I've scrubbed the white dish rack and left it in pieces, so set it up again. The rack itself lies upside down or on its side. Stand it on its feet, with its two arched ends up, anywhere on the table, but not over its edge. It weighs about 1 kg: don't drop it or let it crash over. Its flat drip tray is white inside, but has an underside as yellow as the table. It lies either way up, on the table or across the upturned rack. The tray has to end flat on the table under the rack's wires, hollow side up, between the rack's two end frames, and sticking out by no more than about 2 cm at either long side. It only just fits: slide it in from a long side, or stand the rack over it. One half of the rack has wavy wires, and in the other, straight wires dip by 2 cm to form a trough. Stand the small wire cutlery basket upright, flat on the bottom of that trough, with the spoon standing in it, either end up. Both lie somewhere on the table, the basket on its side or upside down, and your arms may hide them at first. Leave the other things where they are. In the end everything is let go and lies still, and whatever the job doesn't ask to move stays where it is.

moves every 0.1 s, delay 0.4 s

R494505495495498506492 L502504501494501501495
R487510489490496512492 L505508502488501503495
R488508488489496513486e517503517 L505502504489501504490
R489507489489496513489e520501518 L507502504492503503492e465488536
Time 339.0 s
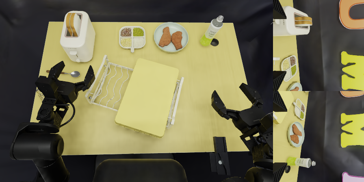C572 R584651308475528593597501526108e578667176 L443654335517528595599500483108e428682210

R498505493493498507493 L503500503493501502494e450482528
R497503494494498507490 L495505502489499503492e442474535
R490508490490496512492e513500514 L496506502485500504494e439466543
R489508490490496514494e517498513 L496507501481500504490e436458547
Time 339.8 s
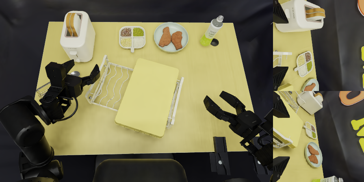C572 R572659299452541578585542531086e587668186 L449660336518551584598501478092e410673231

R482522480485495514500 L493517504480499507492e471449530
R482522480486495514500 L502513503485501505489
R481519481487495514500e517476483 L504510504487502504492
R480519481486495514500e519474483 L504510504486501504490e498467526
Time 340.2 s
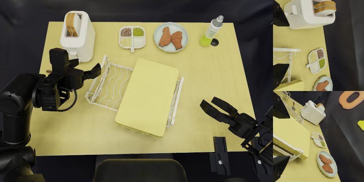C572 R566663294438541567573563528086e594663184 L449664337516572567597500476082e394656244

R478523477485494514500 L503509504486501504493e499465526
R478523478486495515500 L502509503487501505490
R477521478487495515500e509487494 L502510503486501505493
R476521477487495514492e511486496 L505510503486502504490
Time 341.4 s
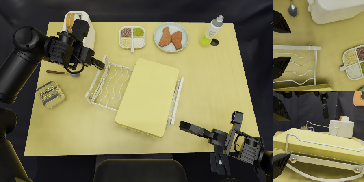C572 R543683272409523536523597497072e605649176 L454675338507598518596499471052e396623271

R493507493496498505494 L499503501496500502495
R494505494497499504500e507494503 L500504500496500501500
R495505495497499503500e508493503 L500503501497500501500e505484505
R495506494496499502500 L500502501497500501500e505481505
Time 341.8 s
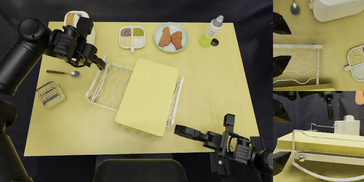C572 R539686269407519532517598491065e608647177 L455676339504599512596499470047e399617275

R495505495497499503500 L497500502498500502500
R495505495497499503500 L499502501497501501500
R497503497 L501502500
R498501499 Le501489501
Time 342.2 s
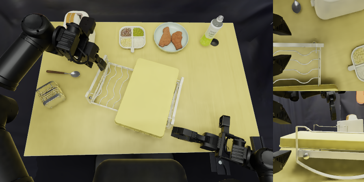C572 R537688267406515530512598487063e609647178 L455677339503600507595499470046e403614277

Re504497502 Le498489500
Re504496502 L497499500
hold
hold
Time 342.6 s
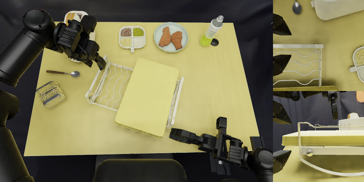C572 R536689265405514529510598485062e609647179 L456678339504600504595498469046e405611279

hold
hold
hold
hold
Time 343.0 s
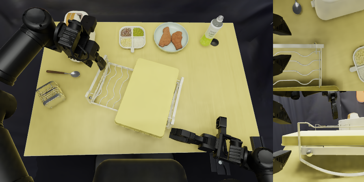C572 R536689266405514529510598485062e610646179 L455677339503600504595499469046e404609279

hold
hold
R491502503 L501513502500500500488
R483504505 L502523503500500500488
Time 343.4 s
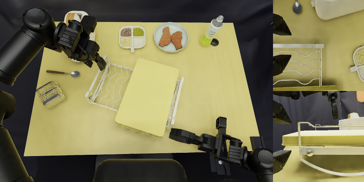C572 R536689265405514529510598485062e610646179 L455677339503600504595499469046e404609279

R485502504 L504519500499500500491
R486501504501500500495 L504516499e502502501
R486502505501500500495 L503515501e501501501
R485502504 L501515501
